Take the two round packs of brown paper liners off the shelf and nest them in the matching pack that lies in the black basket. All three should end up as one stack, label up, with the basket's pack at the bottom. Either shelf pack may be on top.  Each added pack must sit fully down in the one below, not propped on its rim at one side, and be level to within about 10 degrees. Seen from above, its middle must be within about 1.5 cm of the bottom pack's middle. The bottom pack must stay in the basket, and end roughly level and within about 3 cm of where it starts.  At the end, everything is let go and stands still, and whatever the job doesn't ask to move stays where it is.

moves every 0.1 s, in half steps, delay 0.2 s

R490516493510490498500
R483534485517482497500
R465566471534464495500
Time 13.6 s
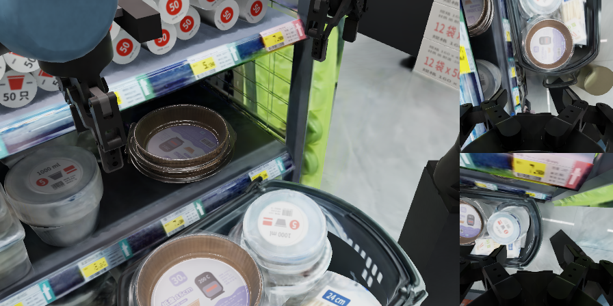C540 R547587421500600499567501574085 L466587358502600499554499416085

R450594461549450491500
R431616454561436491500
R416630448571428489500
R402638450575422489500
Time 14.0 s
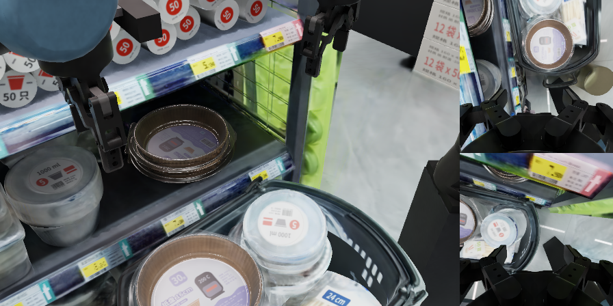C540 R543595418501599515555487583085 L466587358502600499554499416085

R392642452580418489500
R379642461581418487500
R369640467581416487500
R359636478581418487500
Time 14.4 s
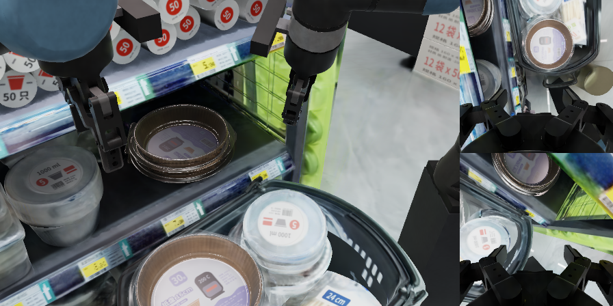C540 R530611413495589544526458587085 L466587358502600499554499416085

R351630485578420488500
R357616494571428489500
R365604501564436490500
R389584506552450491500
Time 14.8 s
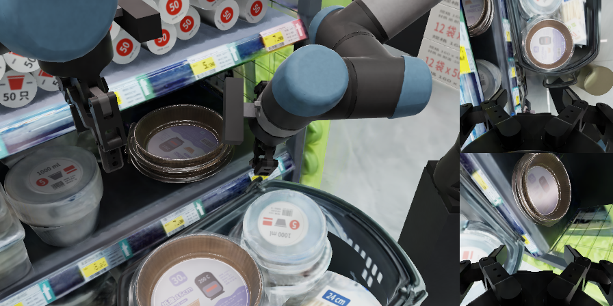C540 R511627411479571567495431572085 L466587358502600499554499416085

R408566509542460492500
R438544507528474494500
R462528503518484496500
R481516502510490498500
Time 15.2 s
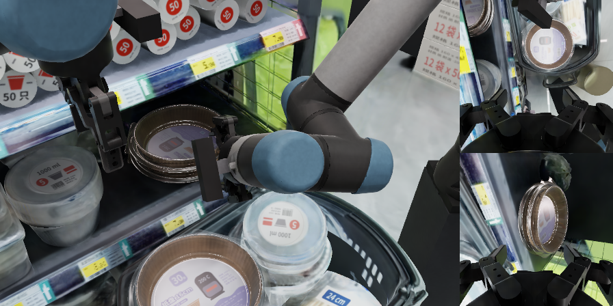C540 R498636412467557575480418554085 L466587358502600499554499416085

R491510500505494498500
R498506499
R500504500
R501504498
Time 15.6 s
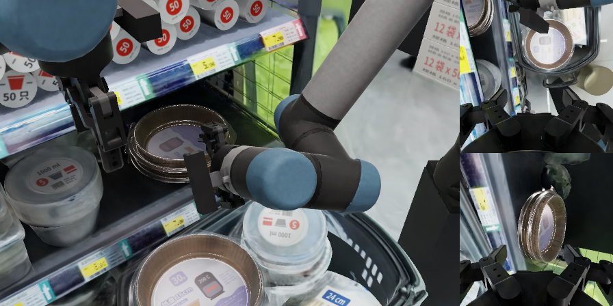C540 R495638412464555576477416550085 L466587358502600499554499416085

hold
hold
hold
hold
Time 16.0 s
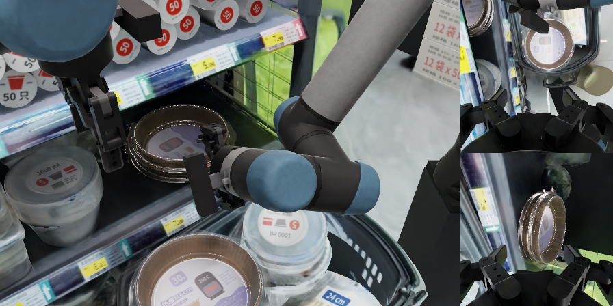C540 R495638412464554576477416549085 L466587358502600499554499416085

hold
R500516513500502500485
R499534524500502500485
R493552541500502500485
R488568554
R481568564500502500494
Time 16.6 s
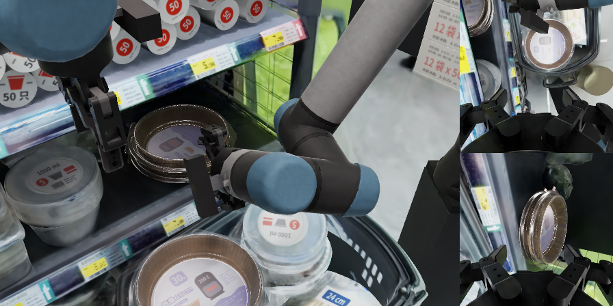C540 R495640413464554576477416549075 L466587358502600499554499416085

R476566569
R474556568
R474548563
R474540556
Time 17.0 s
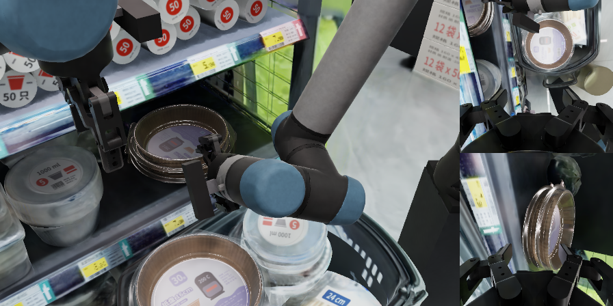C540 R493649420465554576477416549070 L466587358502600499554499416085

R476532551
R479526541
R483520534
R486512522499500502460
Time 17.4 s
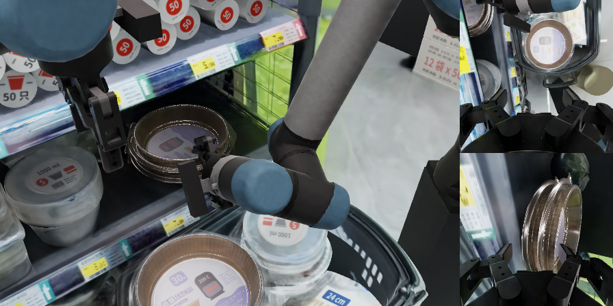C540 R491653426465554576477416549070 L466587358502600499554499416085

R490506515499500502460
R493502510500500500460
R494500508
R495500506500500500460
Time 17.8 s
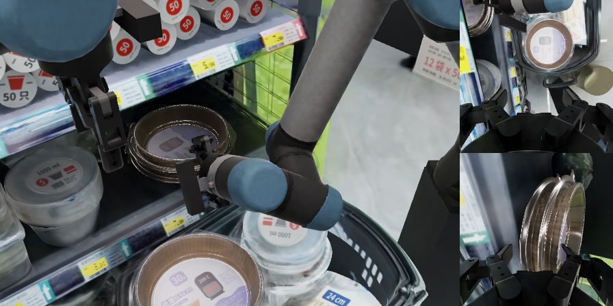C540 R490655428465554576477416549058 L466587358502600499554499416085

R495500504500500500460
R499498502498500499464
R499498502498500499464
R499498502498500499464
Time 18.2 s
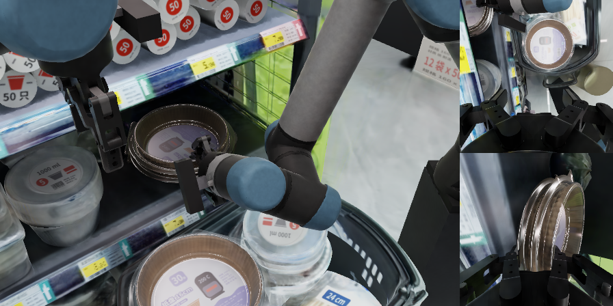C540 R489654429465554576477416549036 L466587358502600499554499416085

hold
hold
hold
hold
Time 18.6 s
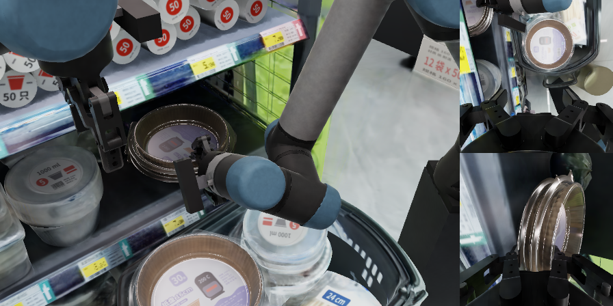C540 R489654429465555576476416549036 L466587358502600499554499416085

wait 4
R501484498
R503470495
R507446486
R513424475
R523404451
R534388430
R541396397499490502490
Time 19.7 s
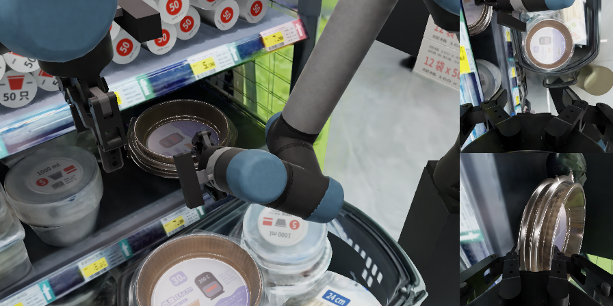C540 R490648427465555576476416550035 L466587358502600499554499416085

R547406373501484503490
R548428349501472503490
R548446336501466503490
R546464326499458502490
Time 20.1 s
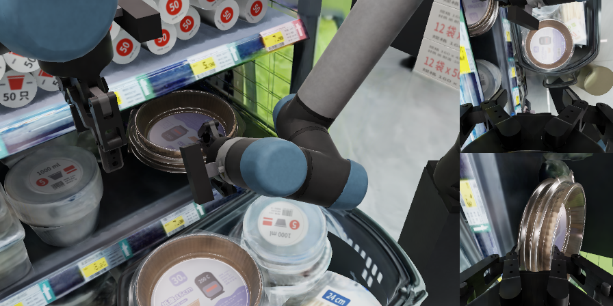C540 R495637415462555574474416549035 L466587358502600499554499416085

R544476321499454502490
R542488320499452502490
R542494317499452502490
R541500319499452502490
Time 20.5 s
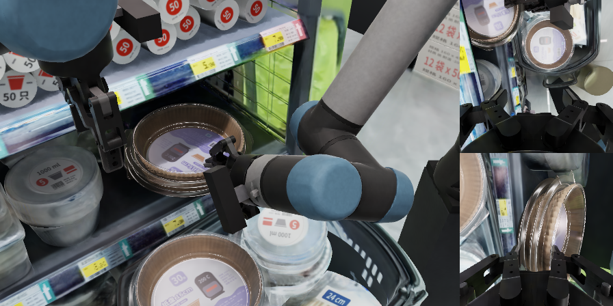C540 R500633394450555567466416543035 L466587358502600499554499416085

R542506320500454500490
R539512331500456500490
R536516341500460500490
R531516361499466502490
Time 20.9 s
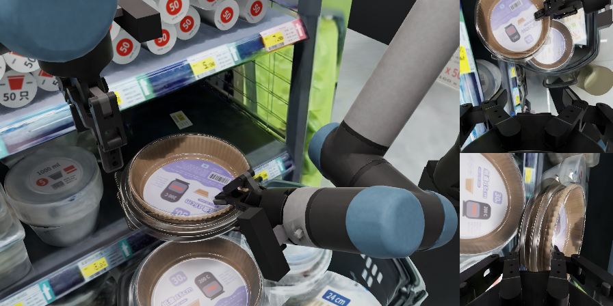C540 R505634372438555556459416536035 L466587358502600499554499416085

R527516377499470502490
R520514398499478502490
R518512417499482502490
R512508441499488502490
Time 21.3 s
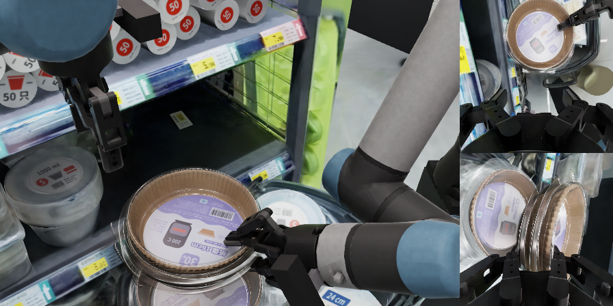C540 R508636356430555546454416530035 L466587358502600499554499416085

R507504461499492502490
R503502477
R500498487
R499498493
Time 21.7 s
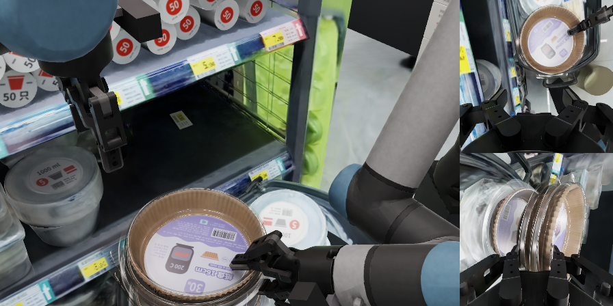C540 R510638350428555543453416528035 L466587358502600499554499416085

R498496495
R499496497
hold
hold
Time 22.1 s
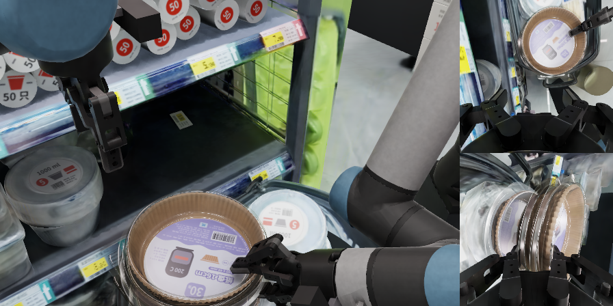C540 R510638349428554542453416528035 L466587358502600499554499416085

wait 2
R500512500499500497490
R500526500498500495490
R500538500497500492490
R499544502496500491490
R498544504497500492490
R498540504497502492490
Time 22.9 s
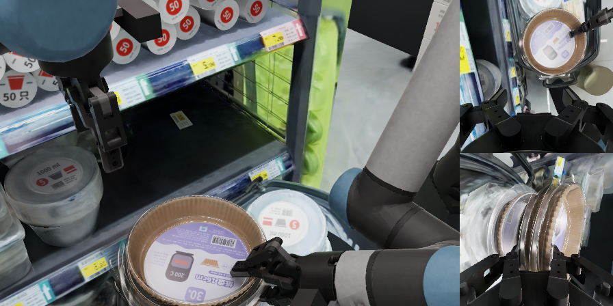C540 R510640349428556541451417528035 L466587358502600499554499416085

R500530504
R500520504
R500512504
R499508506
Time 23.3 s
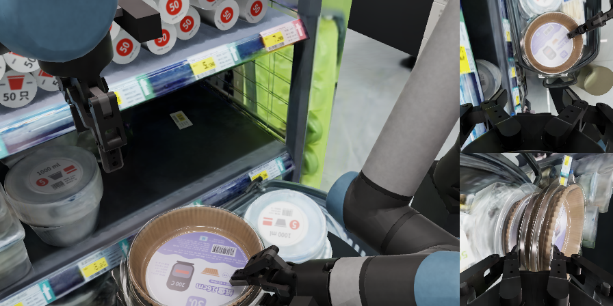C540 R510644348430559541449419529035 L466587358502600499554499416085

R499506506
R499506506
R500504504
R500504504
hold
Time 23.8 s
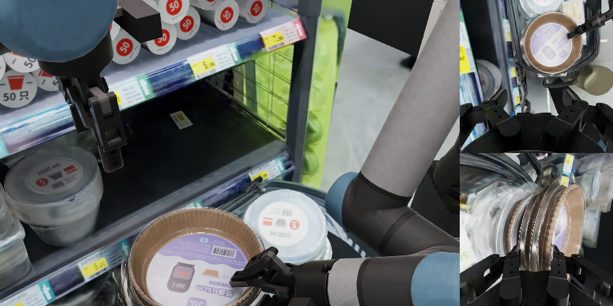C540 R510645349431559541449419530035 L466587358502600499554499416085

hold
hold
R497496501500498500514
R497494501500498500509
R495492502500498500525
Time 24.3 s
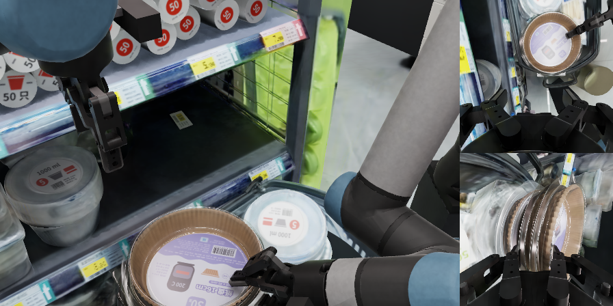C540 R510645349431559541449419530035 L466587358502600499554499416085

R495490502499500502525
R504484497499500502524
R513478493499500502514
R526466484499500502506
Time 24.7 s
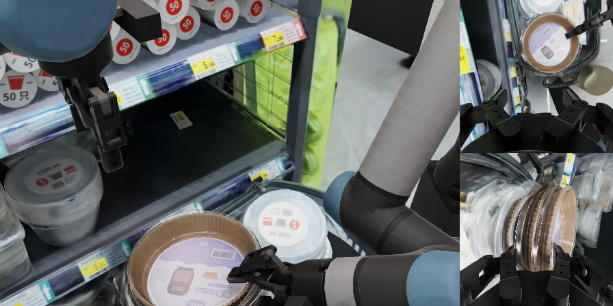C540 R509645350431559541448420529054 L466587358502600499554499416085

R540458475
R554444465
R566432459
R573420454500498500525
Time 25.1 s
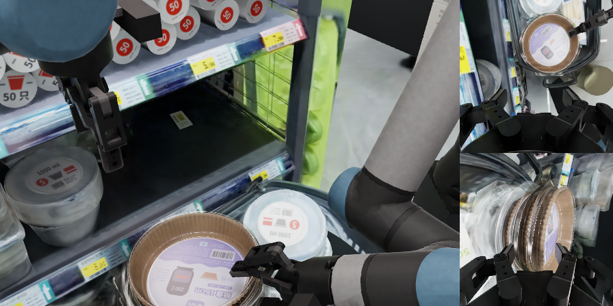C540 R512641348431559541449419530060 L466587358502600499554499416085

R578412452500498500525
R572416456500498500525
R565422461499500502525
R546442472499500502515
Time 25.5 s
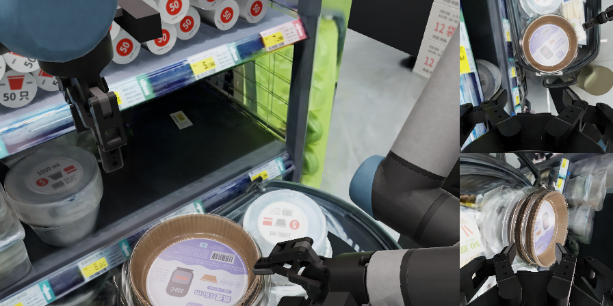C540 R520633343431559541448420530071 L466587358502600499554499416085

R531458480
R518474487
R509482491
R504488493
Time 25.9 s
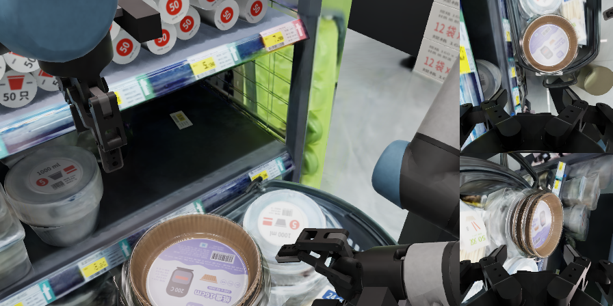C540 R526627340431559542449419530085 L466587358502600499554499416085

R503490495
R500492496
R500494496
hold
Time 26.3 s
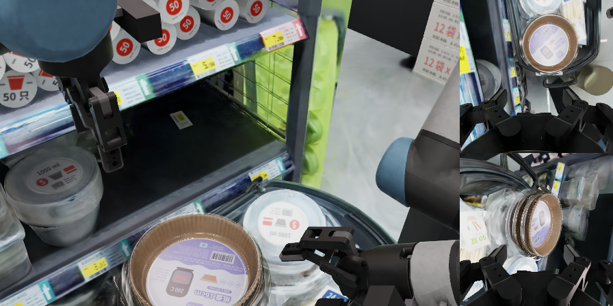C540 R526626340431559541449419530085 L466587358502600499554499416085

hold
hold
hold
hold
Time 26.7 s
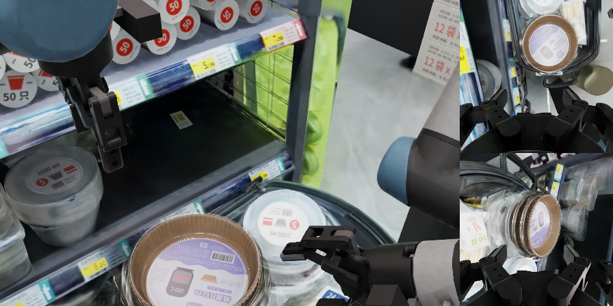C540 R526625339430559541449419530085 L466587358502600499554499416085

hold
hold
hold
hold
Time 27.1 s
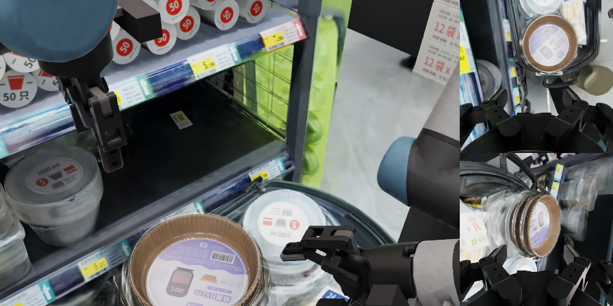C540 R526625339430559541449419530085 L466587358502600499554499416085

hold
hold
hold
hold
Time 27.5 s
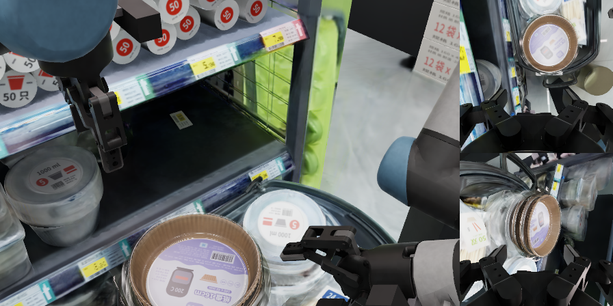C540 R526625339430559541449419530085 L466587358502600499554499416085

hold
hold
hold
hold
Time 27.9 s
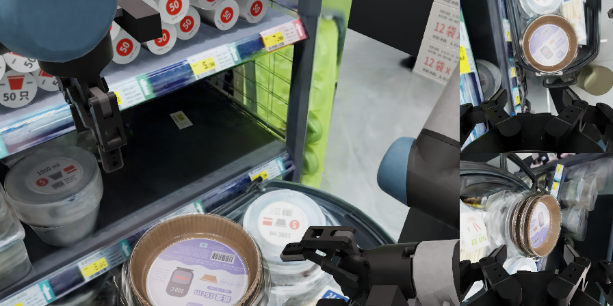C540 R526625339430559541449419530085 L466587358502600499554499416085

done
